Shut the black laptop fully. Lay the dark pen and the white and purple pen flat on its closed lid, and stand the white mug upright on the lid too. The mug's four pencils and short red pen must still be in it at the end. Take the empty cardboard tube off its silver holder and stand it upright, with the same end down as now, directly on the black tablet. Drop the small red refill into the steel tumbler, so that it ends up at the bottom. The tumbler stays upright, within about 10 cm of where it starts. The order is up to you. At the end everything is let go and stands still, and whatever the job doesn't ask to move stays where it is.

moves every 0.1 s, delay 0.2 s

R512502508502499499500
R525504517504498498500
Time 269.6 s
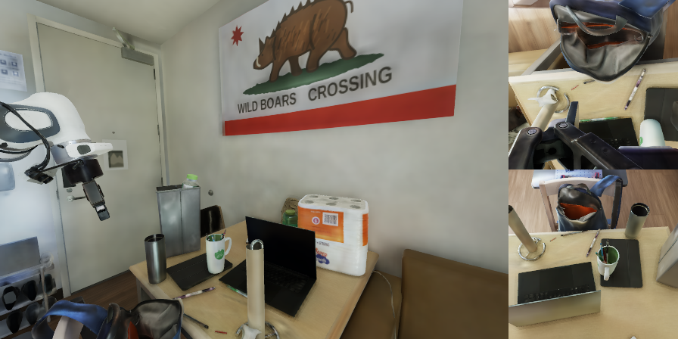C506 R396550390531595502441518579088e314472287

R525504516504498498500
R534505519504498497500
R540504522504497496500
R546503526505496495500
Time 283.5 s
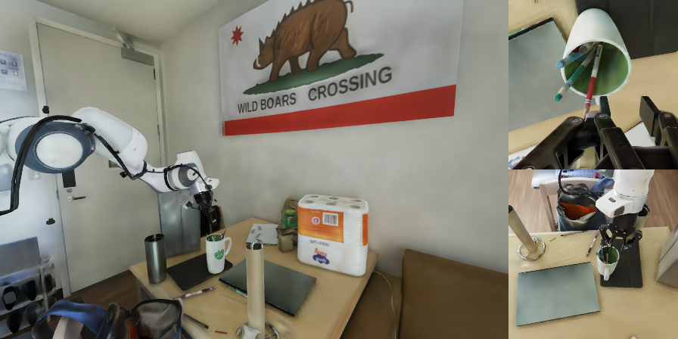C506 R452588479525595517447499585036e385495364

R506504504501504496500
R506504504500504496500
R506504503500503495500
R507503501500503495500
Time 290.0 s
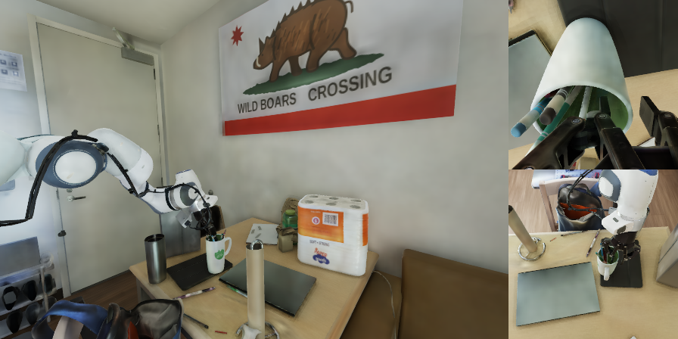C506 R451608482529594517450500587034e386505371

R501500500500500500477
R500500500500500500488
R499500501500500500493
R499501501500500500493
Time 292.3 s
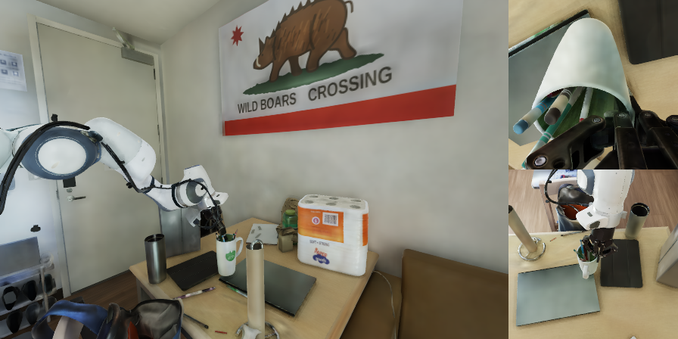C506 R467601468532594514455501589007e390499364

R544495499
R546496495
R543495493500500502493
R544494487
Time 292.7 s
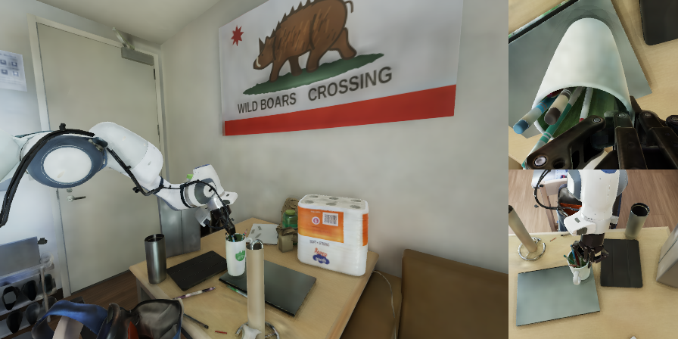C506 R478601467532594515457500590007e393503363

R544494483
R540493483500499502493
R541493480500500502493
R541493479
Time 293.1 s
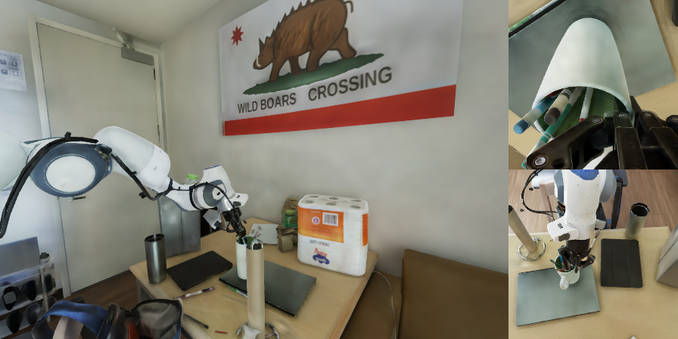C506 R489601461532594514458500591007e398507362

R538493481
R540493480500499502493
R541494479500500502493
R538494481
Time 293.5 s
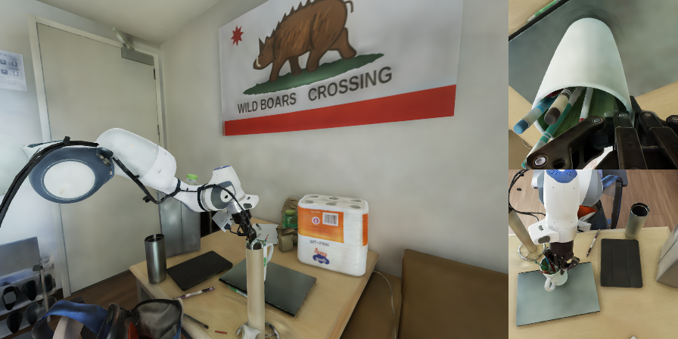C506 R499601453532594514459501591007e401509359

R539494481
R537494482
R535494483501499502493
R528494489
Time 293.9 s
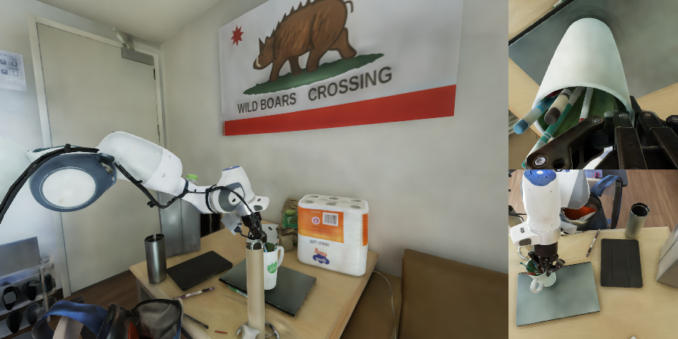C506 R509601445533594512461501592007e405512357

R523498492
R518501496
R516503497
R514501498
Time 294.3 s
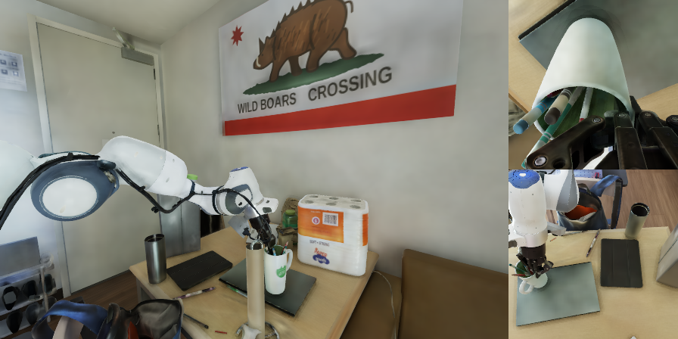C506 R516602440533594512462502592007e407515356

R512501499
R510501500
R508501501
R508502501
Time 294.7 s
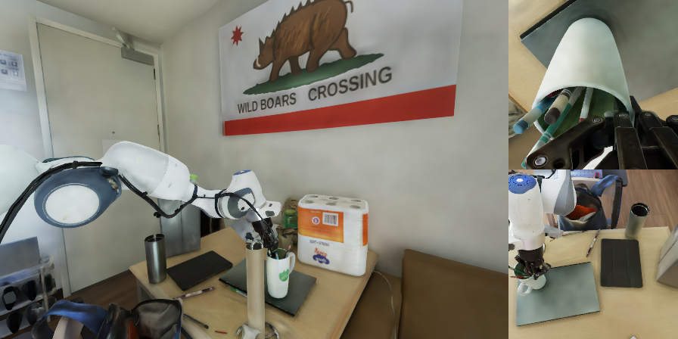C506 R518605439533594512462502592007e408518356

R508502501
R508502501
R507502501
R507502501
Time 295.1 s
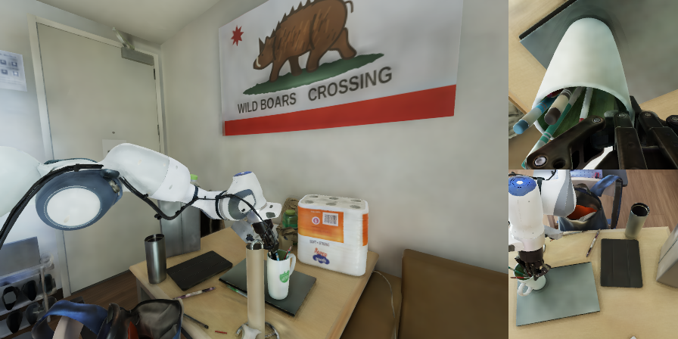C506 R519605439533594512462501592007e409519356

R507502500
R506502500
R506502500
R506502500
R505502500
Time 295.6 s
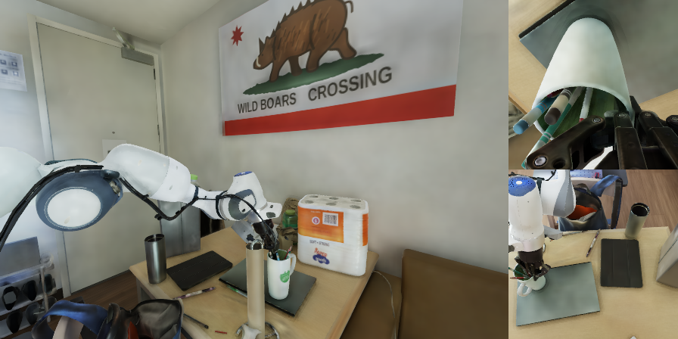C506 R519605439532594512461501592007e409520356

R504502500
R502503500
R501503500
R500503500
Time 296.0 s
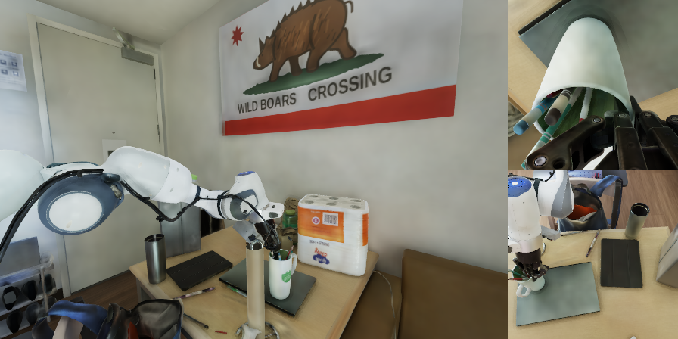C506 R520605439531594513460501592007e409521356

R499503500
R499503500
R499503500
R499503500500501500523
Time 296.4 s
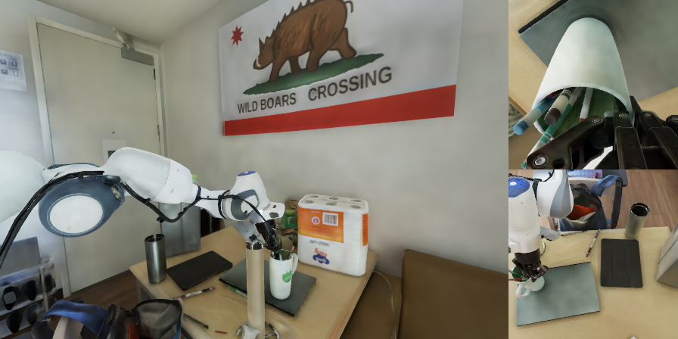C506 R521605439531594514460500592007e410522356

R498503500500501500523
R498503500500501500522
R499499501500501499513
R500494502
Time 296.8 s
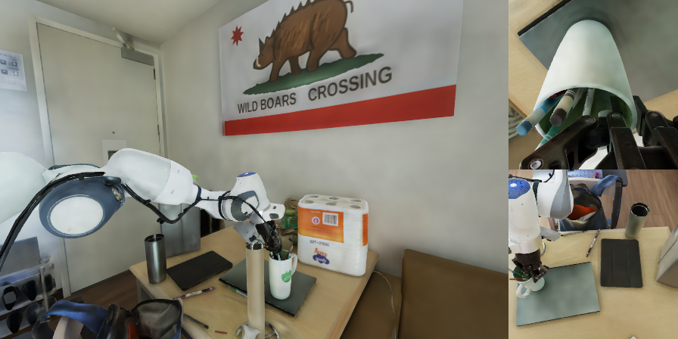C506 R520607439531594513460500592022e410523356

R501492502
R500493502
R499495502
R498496501
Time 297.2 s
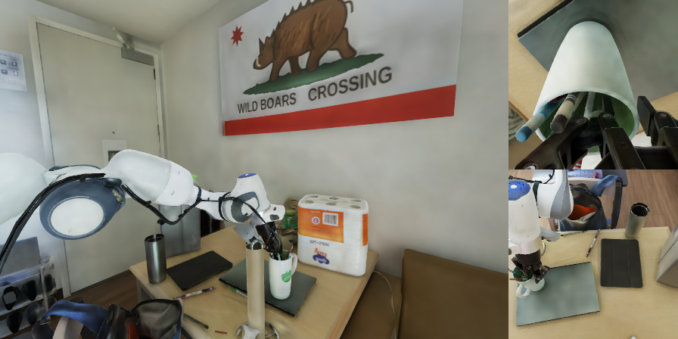C506 R521607439531594513460500592030e410523356

R498497499
R499498498
R499500496
R498485496
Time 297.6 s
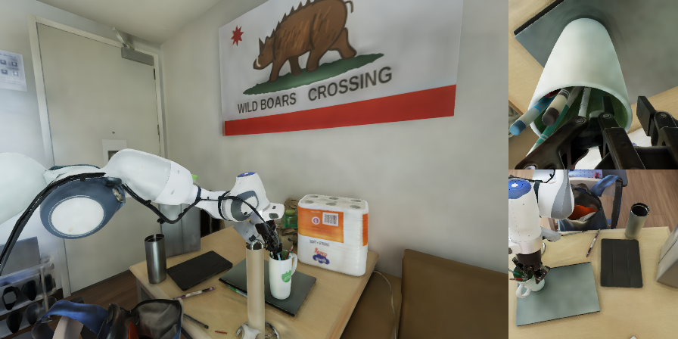C506 R520606440531594514461499592030e410523356

R496470496
R486450496
R475438494
R460456492498500503500
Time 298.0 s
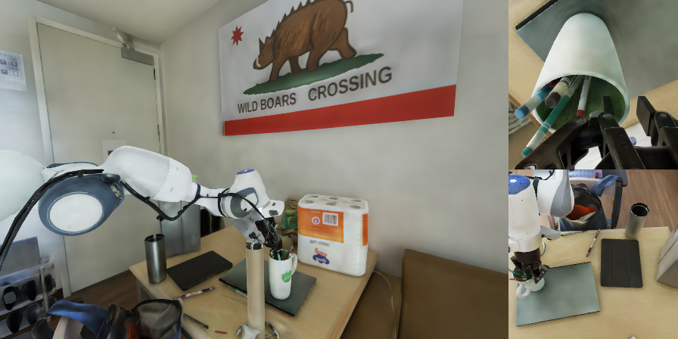C506 R521601441533593515461499592030e409520356

R448480489497500504500
R441502488497500505500
R452511490498499504500
R455517491
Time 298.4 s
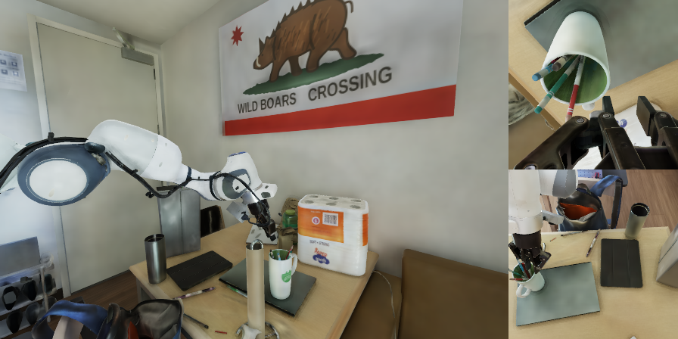C506 R513588441533593514461500592030e404507353

R457519492
R455521492
R463516494
R463515493
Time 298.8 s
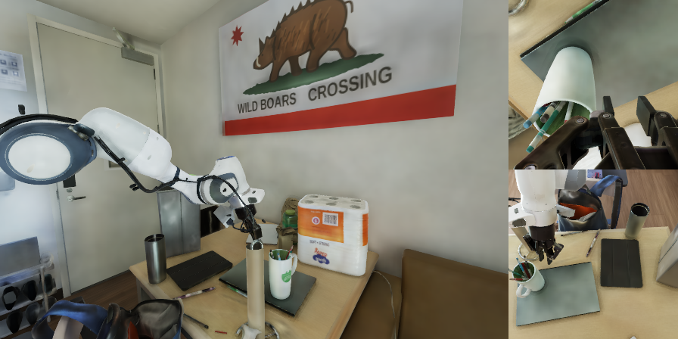C506 R501593440530594514461499592030e399498351

R462516493
R459518493
R466514495
R465515495
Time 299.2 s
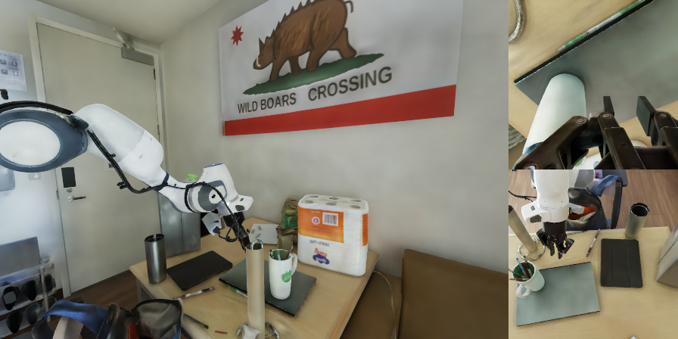C506 R489599439529595514461499592030e396493351

R464515496499499499500
R461518496
R469513497
R468514498
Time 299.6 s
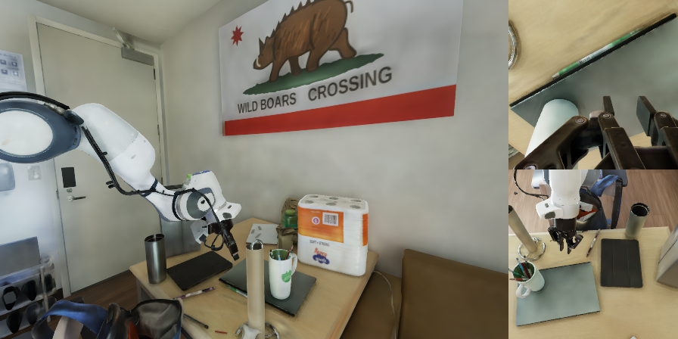C506 R478605438529595513461499592030e392490351

R466514498
R462517498499499499500
R469513499
R468514499
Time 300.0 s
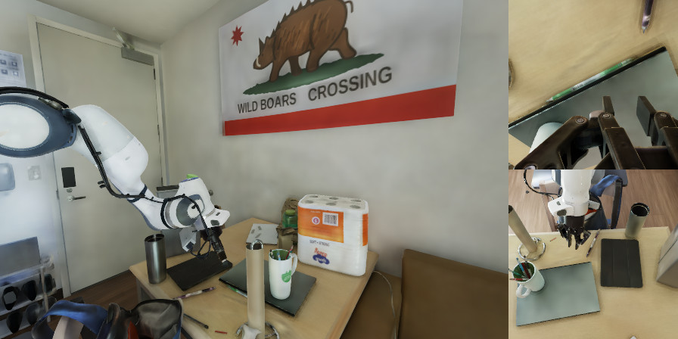C506 R468611437529595513461499592030e389488352

R468514499
R464517499500498499500
R470513500
R469514500
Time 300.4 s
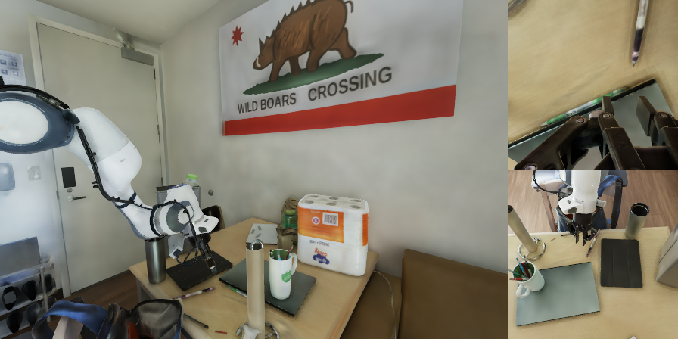C506 R457617436529595512461500592030e386487354

R468515501
R464518500
R471514502
R477518502
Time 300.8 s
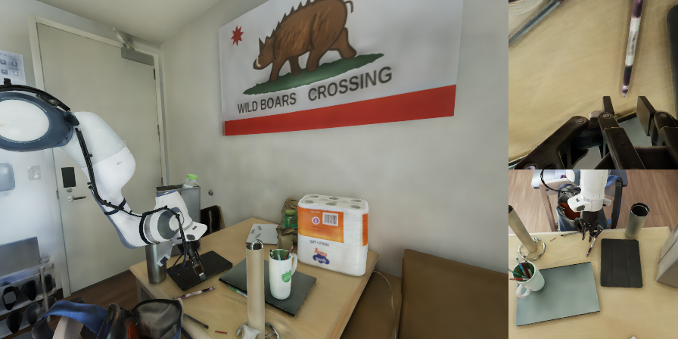C506 R447623435528595512461500592030e382486356

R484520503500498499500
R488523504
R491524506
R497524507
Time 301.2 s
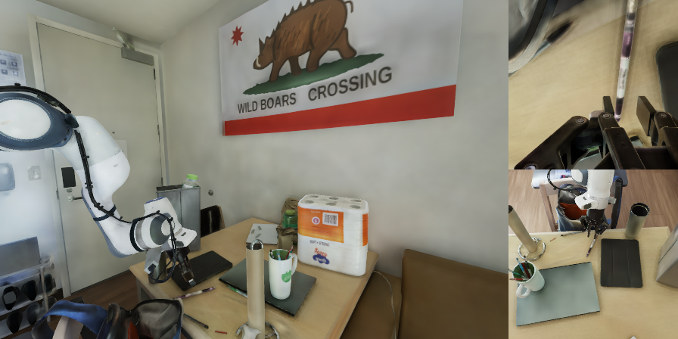C506 R438628434528595512461500592030e379487359

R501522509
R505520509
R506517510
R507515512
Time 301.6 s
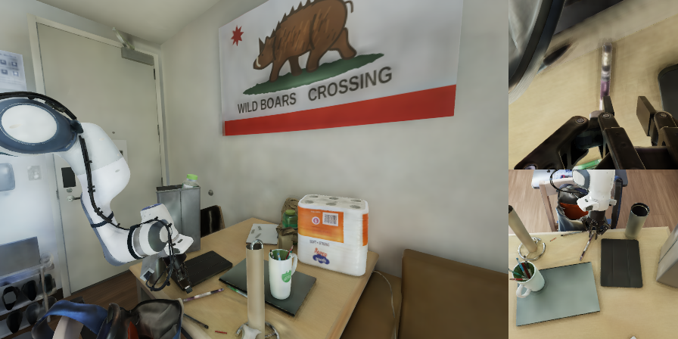C506 R436634433528595512461500592030e379489362

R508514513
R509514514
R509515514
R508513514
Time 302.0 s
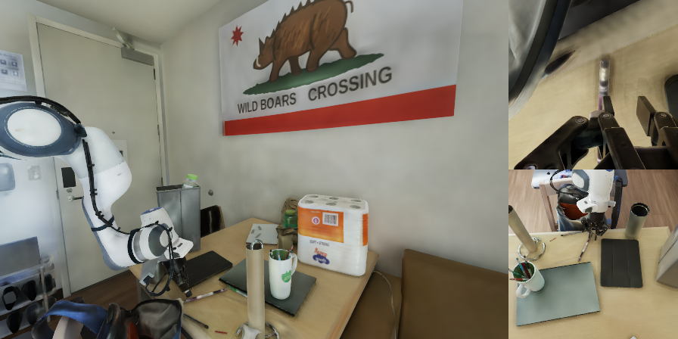C506 R436637432527595512461500592030e379491363

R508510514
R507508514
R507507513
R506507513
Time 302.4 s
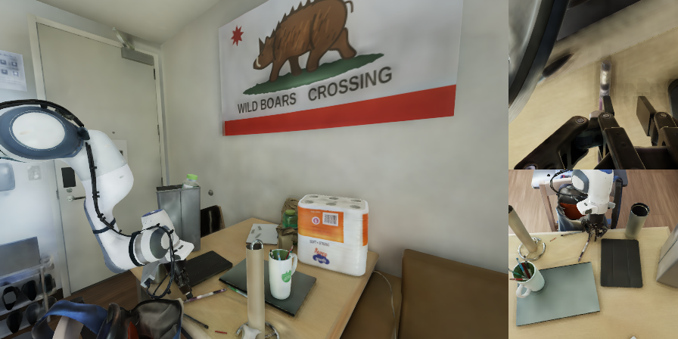C506 R436639432527595512461500592030e380492365

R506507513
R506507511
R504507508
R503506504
